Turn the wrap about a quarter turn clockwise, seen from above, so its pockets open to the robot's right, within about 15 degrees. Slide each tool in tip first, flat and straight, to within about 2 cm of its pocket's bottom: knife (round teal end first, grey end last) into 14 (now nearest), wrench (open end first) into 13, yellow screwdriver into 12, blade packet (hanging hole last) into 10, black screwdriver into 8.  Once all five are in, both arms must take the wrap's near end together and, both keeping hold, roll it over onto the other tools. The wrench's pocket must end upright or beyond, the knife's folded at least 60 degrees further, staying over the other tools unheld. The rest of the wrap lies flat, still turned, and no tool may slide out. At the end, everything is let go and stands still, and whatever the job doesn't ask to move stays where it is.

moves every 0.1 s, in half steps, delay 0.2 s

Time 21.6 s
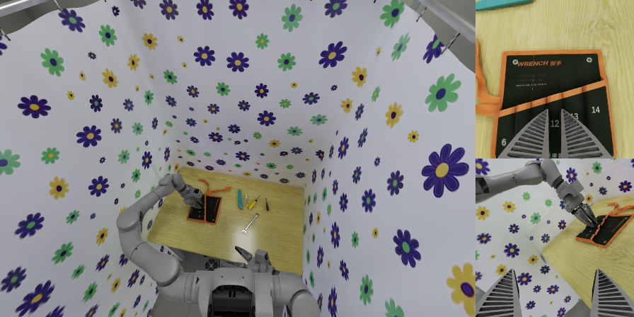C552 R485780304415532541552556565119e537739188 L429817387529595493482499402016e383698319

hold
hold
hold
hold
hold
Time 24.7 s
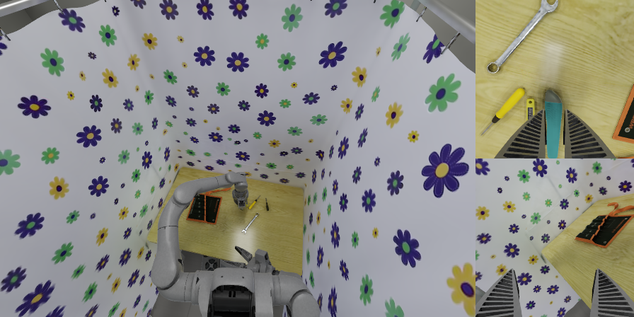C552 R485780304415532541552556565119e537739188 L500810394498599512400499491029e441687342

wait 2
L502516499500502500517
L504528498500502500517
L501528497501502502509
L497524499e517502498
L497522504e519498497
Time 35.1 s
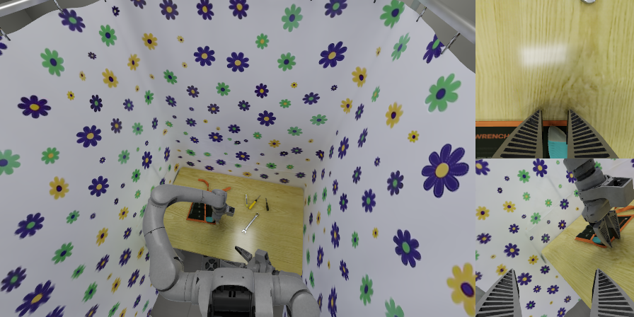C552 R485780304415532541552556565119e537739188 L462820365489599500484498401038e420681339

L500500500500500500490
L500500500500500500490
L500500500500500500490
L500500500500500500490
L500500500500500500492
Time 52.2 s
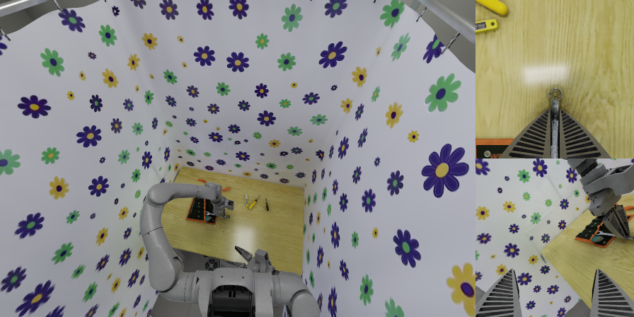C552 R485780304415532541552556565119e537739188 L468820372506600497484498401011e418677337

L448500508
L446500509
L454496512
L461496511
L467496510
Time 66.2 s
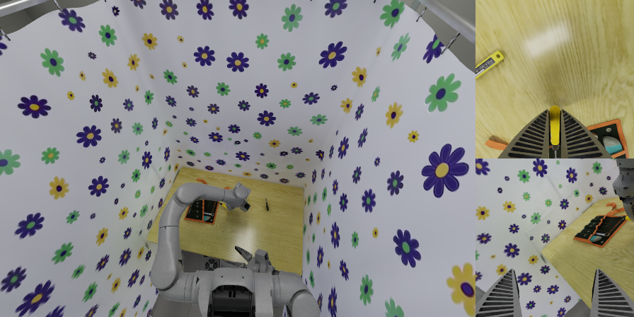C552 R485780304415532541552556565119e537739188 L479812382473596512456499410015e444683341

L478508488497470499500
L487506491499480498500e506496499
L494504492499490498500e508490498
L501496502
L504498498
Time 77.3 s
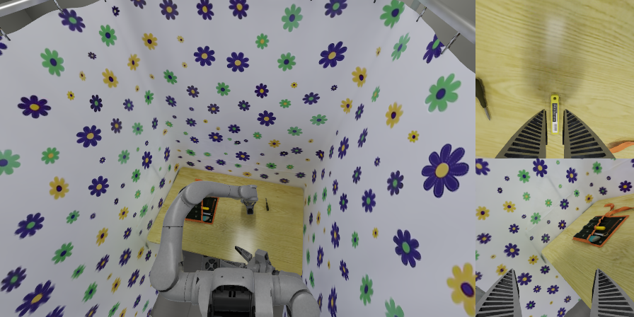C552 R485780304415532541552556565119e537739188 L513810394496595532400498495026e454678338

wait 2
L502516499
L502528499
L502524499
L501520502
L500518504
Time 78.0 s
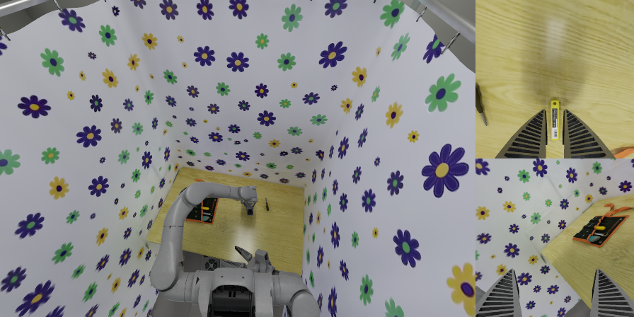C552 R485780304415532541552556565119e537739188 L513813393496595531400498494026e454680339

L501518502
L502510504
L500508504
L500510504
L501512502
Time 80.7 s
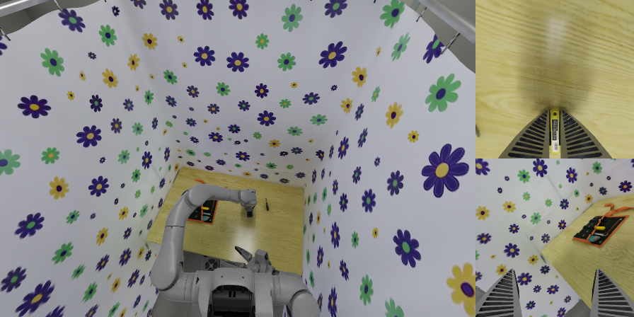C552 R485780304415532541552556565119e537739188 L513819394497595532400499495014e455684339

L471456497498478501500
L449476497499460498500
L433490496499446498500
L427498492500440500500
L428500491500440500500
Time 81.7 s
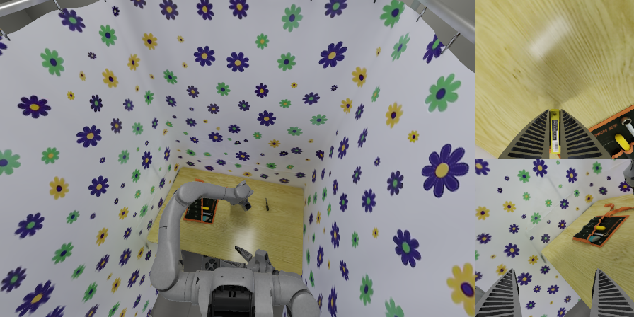C552 R485780304415532541552556565119e537739188 L485809392476595522430499429014e447680340

L428514496500440500500
L436514494500446500500
L443514493500452500500
L462512492499468498500
L475510495499480498500
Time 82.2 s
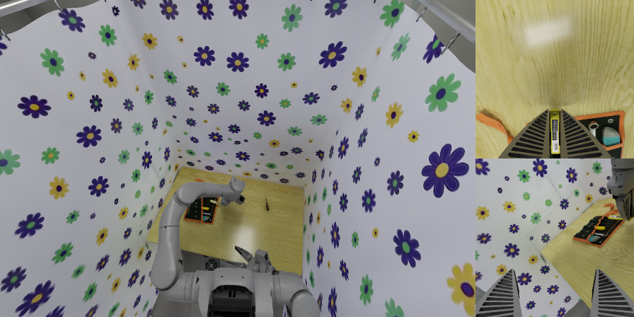C552 R485780304415532541552556565119e537739188 L468812389468595508473499404014e445684341

L488506495497490499500e506496499
L496502496e513492498
L504496503
L504500500
L504502498
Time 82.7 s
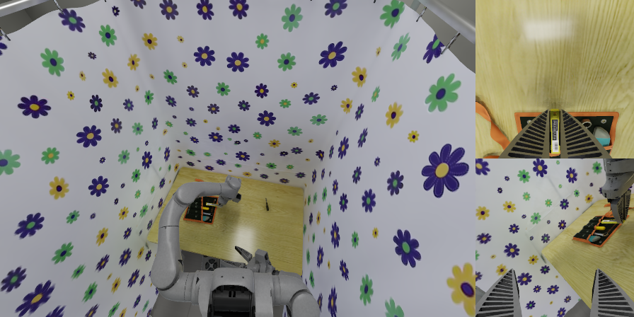C552 R485780304415532541552556565119e537739188 L463813388468595503485498401014e444685341

L503502496
L501502497
hold
hold
L497510499500500500509
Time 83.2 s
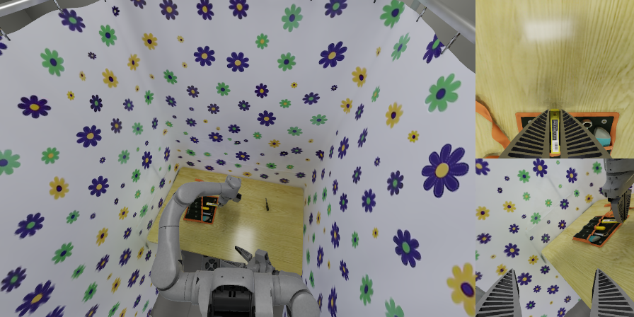C552 R485780304415532541552556565119e537739188 L463813388468595503485498401014e444685341

L495520498
L490522498
L485520501
L482514505
L480510505
L481506507501502497500
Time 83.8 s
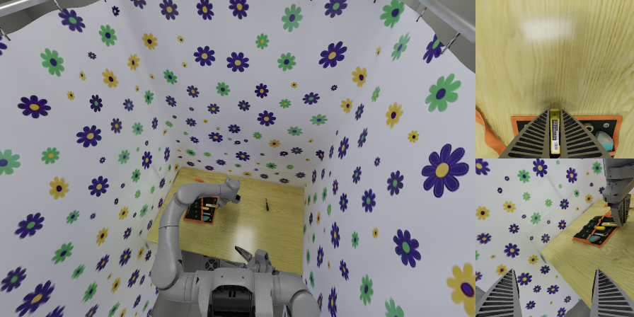C552 R485780304415532541552556565119e537739188 L461817388468595503485498401014e443687342

L481504507
L479502506e488490499
L479500508e490490498
L479498506
L471498508
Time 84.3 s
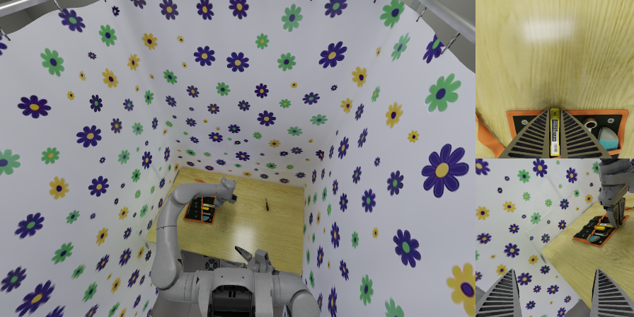C552 R485780304415532541552556565119e537739188 L456819389469595503485498401014e439687342

L462498513
L460498514504500503500
L459496512
L459496512
L474496511
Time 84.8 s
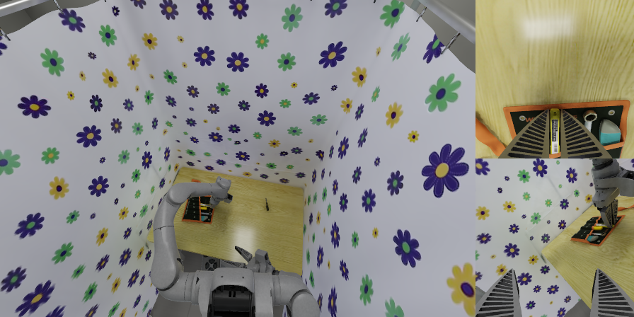C552 R485780304415532541552556565119e537739188 L449819390469595503485498401014e434686342

L478496509
L476498510
L474498511
L484496508
L486496507
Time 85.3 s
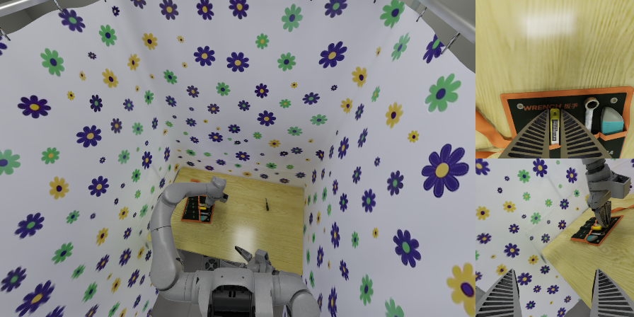C552 R485780304415532541552556565119e537739188 L442819391469595503485498401014e430685341

L486498507
L487498509
L487498509
L486496507
L486496507
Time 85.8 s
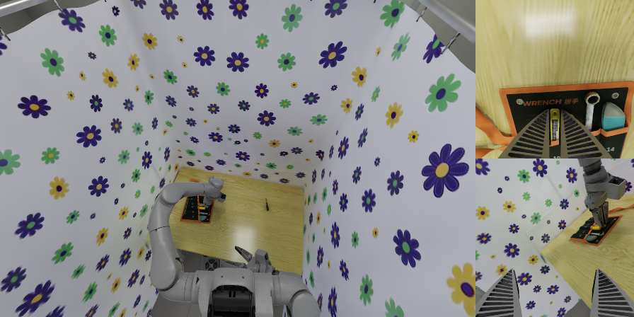C552 R485780304415532541552556565119e537739188 L439819391469595503485498401014e428684341

L488498508
L493498508
L496498506
L498496505
L496496506
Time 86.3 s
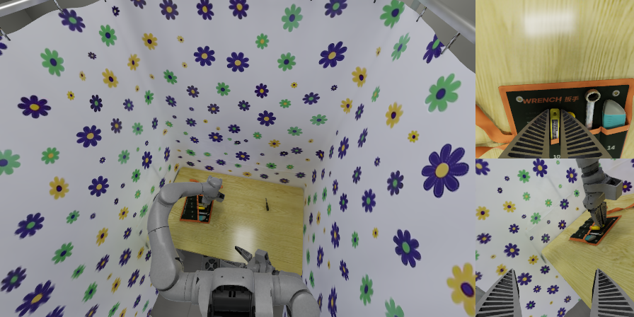C552 R485780304415532541552556565119e537739188 L437819391469595503485498401014e427684341

L498498505
hold
hold
hold
L500500500500500500514
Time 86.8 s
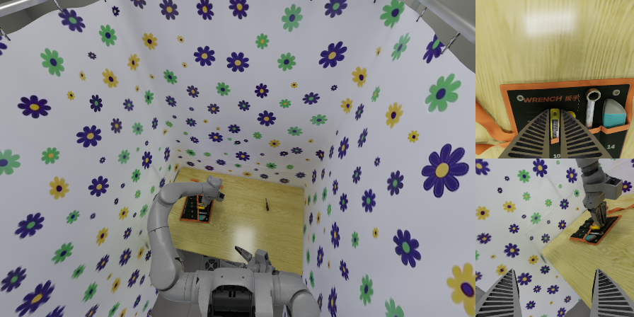C552 R485780304415532541552556565119e537739188 L436819392469595504485499401014e426684341

L500498500500500500505
L517498498498500496500
L537500497498498492500
L537504497496494479500
L525508492493490468500
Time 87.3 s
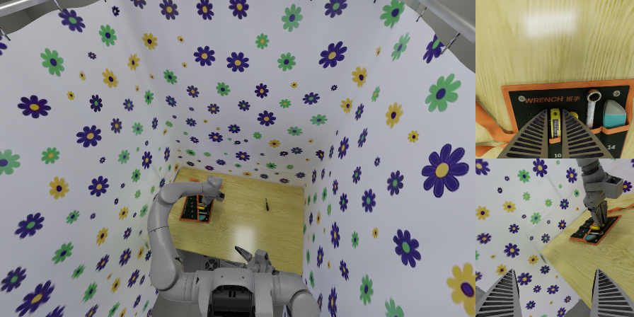C552 R485780304415532541552556565119e537739188 L438818393470595504485499401020e425684340

L511506495494490471500
L506506495496494479500
L507504492496496488500
L505502493
L506502495
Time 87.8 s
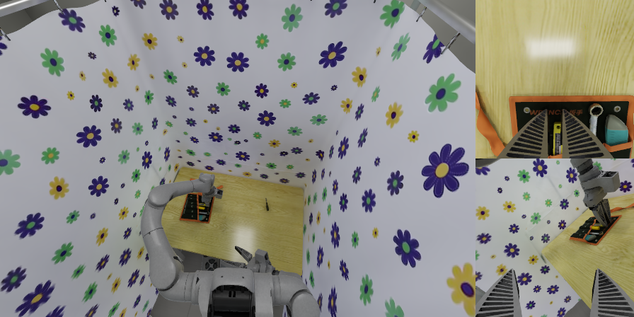C552 R485780304415532541552556565119e537739188 L442820393488599500489499401020e416684338

L504502494
L505502493
L505502493
L503500496
hold
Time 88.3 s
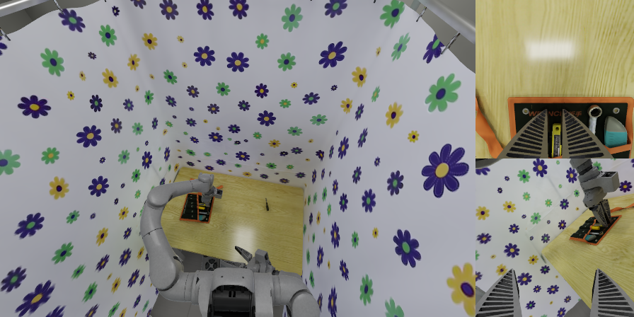C552 R485780304415532541552556565119e537739188 L443820392490599500490499401020e415685338

hold
hold
L500500500500500500495
L500500500500500500495
L500500500500500500492
L500500500500500500493
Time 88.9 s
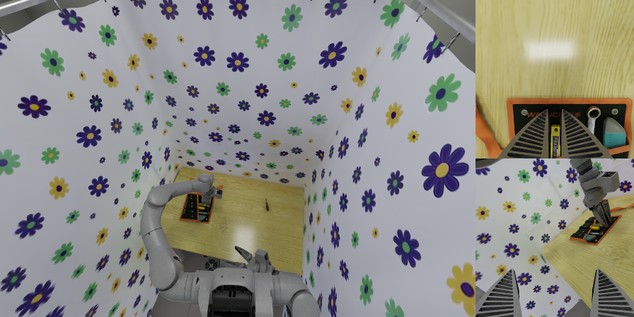C552 R485780304415532541552556565119e537739188 L443820392490599499490498401016e415685338

hold
hold
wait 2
L489500501
L479500502
L471500504
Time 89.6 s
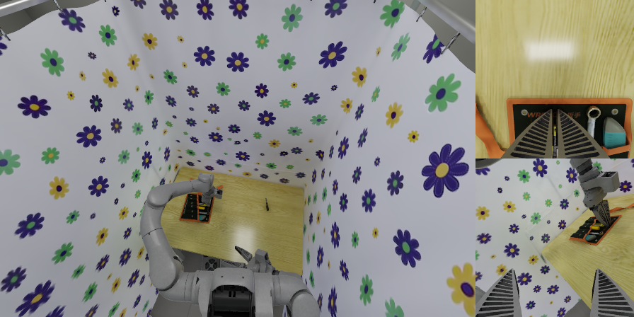C552 R485780304415532541552556565119e537739188 L443820392490600499490498401005e415685338

L470498506
L470498506
L468498507
L470500506
L470500506
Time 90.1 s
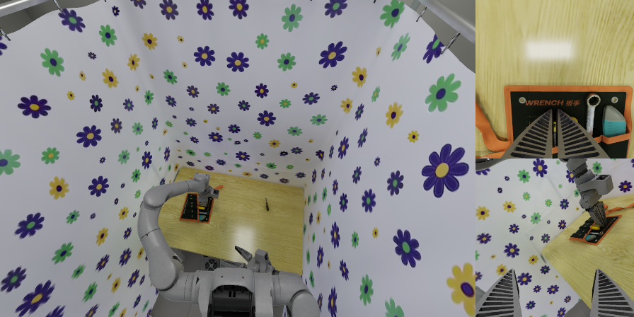C552 R485780304415532541552556565119e537739188 L437820392491600498491498400005e412684337

L472498507
L477498507
L486498507
L491498505
L494500505
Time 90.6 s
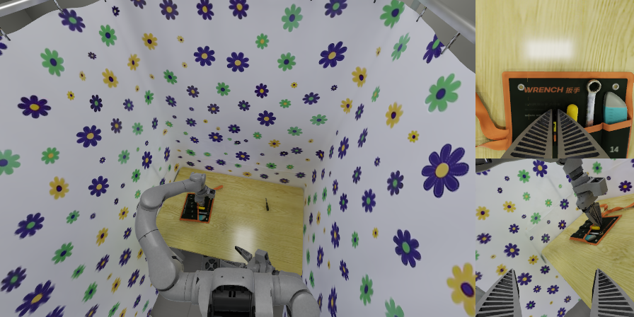C552 R485780304415532541552556565119e537739188 L432820392491600498491498400005e409684336

L494500505
L496500504
L495500503
L496500502
hold
hold
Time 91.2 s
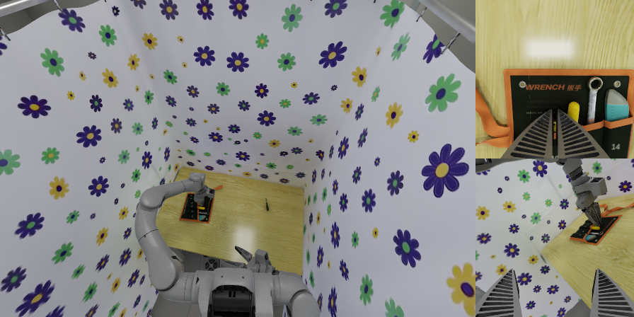C552 R485780304415532541552556565119e537739188 L431820393490600499490498400005e409684336

hold
L500500500501500502515
L500498500501500502515
L504474500500500500509
L508450498
L545450500506514499500
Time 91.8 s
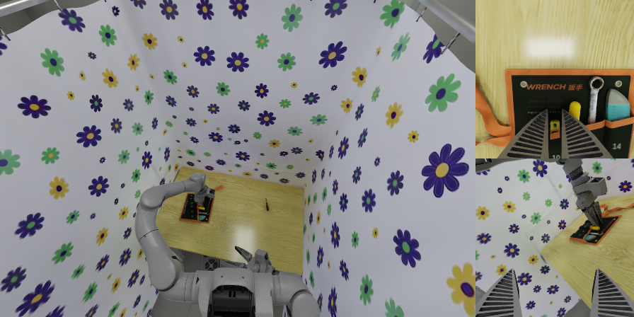C552 R485780304415532541552556565119e537739188 L431819393490599499490498401018e409683336

L581464497509526500500
L615476493511538499500
L631482494513544498500e532494511
L636486489513546498500e539502514
L634494481511544499500
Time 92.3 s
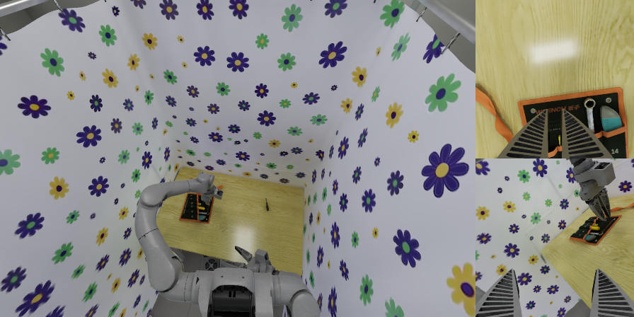C552 R485780304415532541552556565119e537739188 L449810393491599507470504405019e413677335

L638496484512544501500
L640494485513546498500
L642496484513548498500e561512514
L642498484511546499500
L640506476509546500500
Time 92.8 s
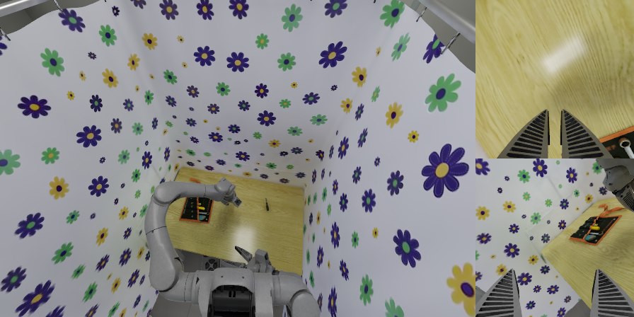C552 R485780304415532541552556565119e537739188 L483807392498598522436515425019e426677339

L639504483511546499500
L640504485513546498500
L643506486513546498500
L637506482511542499500e571532498
L633506484511542499500e566534493
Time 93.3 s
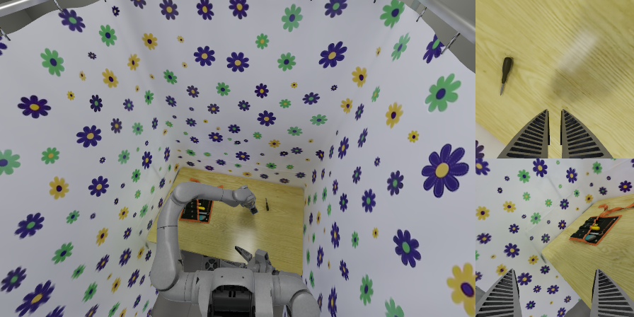C552 R485780304415532541552556565119e537739188 L518808390509595531412522458019e444680340

L605512481506534499500
L584508484504526500500
L556502492504516498500
L538500492504510498500
L519500497
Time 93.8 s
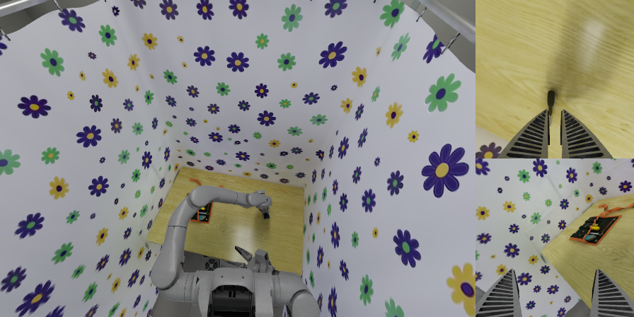C552 R485780304415532541552556565119e537739188 L544809388518592534404524488019e459685338

L510500497
hold
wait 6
L501516497499504498509
L500528496497506499509
L494526496498504501505
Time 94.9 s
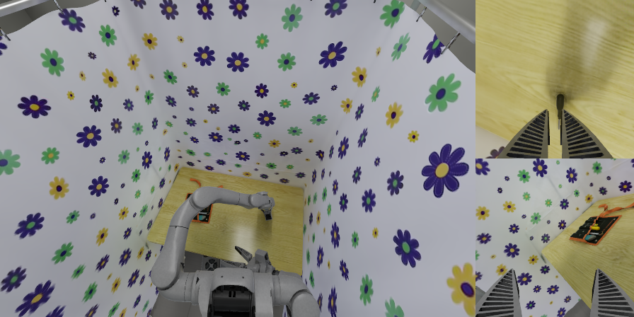C552 R485780304415532541552556565119e537739188 L548809387521592535403525492021e461686338

L496522500
L499522498
L499520498
L500512500
L498510501
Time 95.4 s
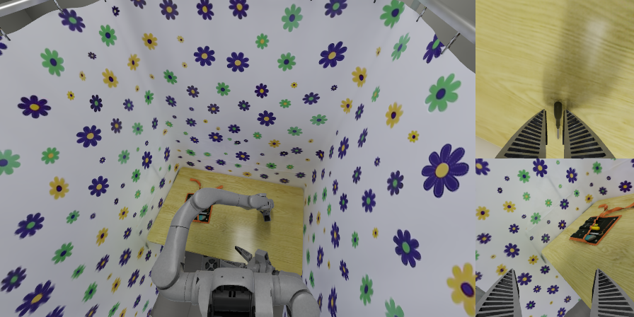C552 R485780304415532541552556565119e537739188 L548814387522592533403525494026e461690338

L498510501
L497514499
L497512499
L498510501
L499508503
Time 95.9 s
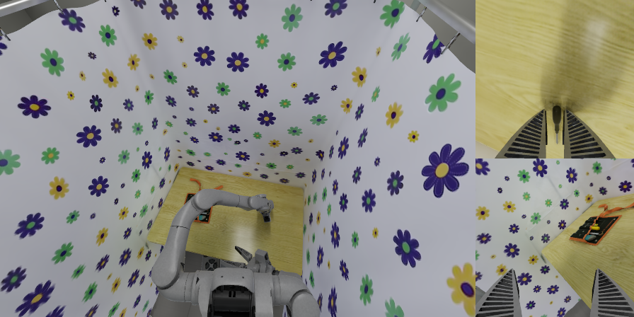C552 R485780304415532541552556565119e537739188 L548817386522592533403525494026e462691338

L498506501
L497504499e495510503
hold
L495502498
L497502499
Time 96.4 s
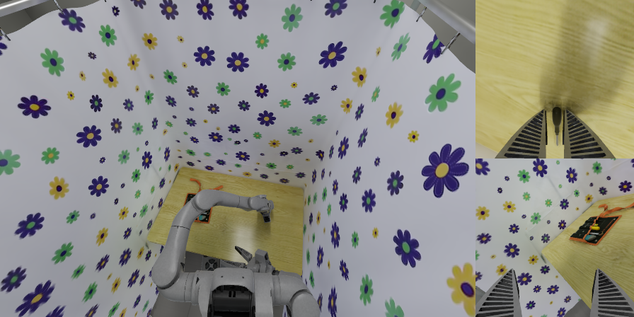C552 R485780304415532541552556565119e537739188 L548818387522592534403525494026e462693338

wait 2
L499500498500500500495
L499500498500500500495
L500500500500500500490
L499500503500500500490
L499500503500500500491
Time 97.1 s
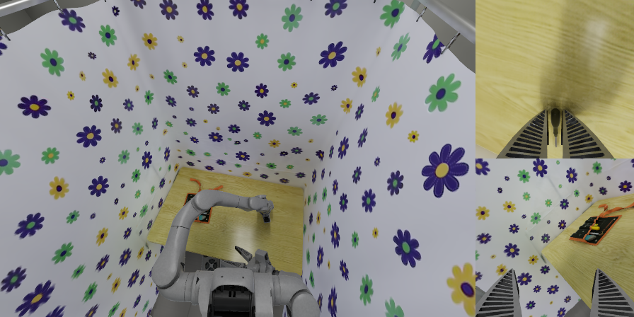C552 R485780304415532541552556565119e537739188 L548819386522592533403525494020e462693338

L500500500500500500493
L500500500500500500495
L500500500500500500495
L500474500500500500505
L500450500
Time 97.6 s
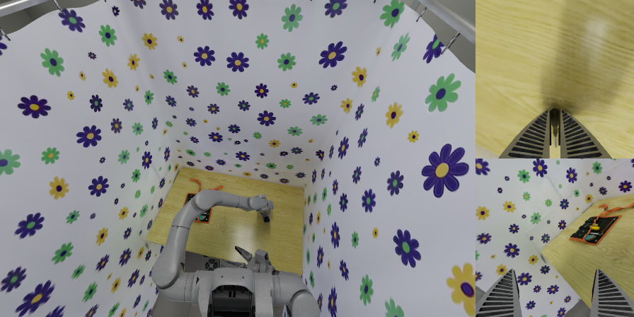C552 R485780304415532541552556565119e537739188 L548819387522592533403525494013e461693338

L478446505500490500500
L455456505500480500500
L415474514500462500500
L386488518500450500500
L369496520498446501500
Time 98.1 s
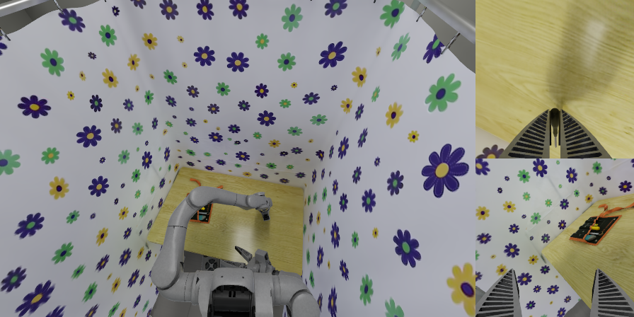C552 R485780304415532541552556565119e537739188 L541809387518592536404525485013e456687339

L365498517498444501500e435512513
L363500518500442500500e438518511
L367508516500444500500
L368510513498444501500
L367510511497444499500
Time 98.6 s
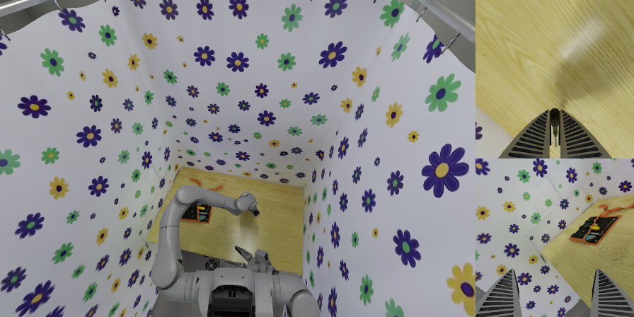C552 R485780304415532541552556565119e537739188 L509807392500591540422525443013e442688342

L367512511497444499500
L367514511498442501500
L370516510498444501500
L373518511498446501500
L392516508498454501500
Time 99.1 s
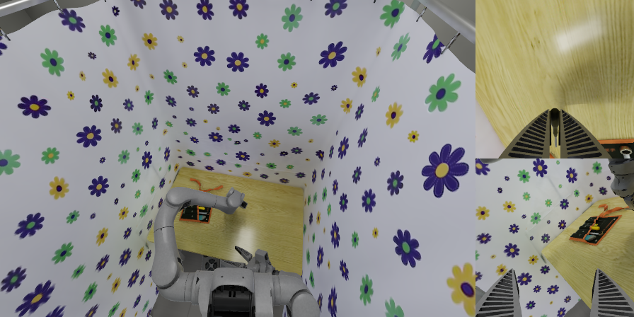C552 R485780304415532541552556565119e537739188 L476809395481592535458525413013e431691342

L411514505498462501500
L440510501500474500500
L463504503500484500500
L487490513503494501500
L495496503
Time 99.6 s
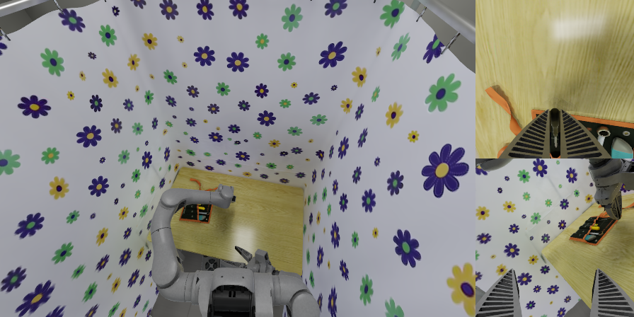C552 R485780304415532541552556565119e537739188 L455813395471592526488523403013e425693342

L498500496
L498500496
L498500496
L498500496
hold
hold
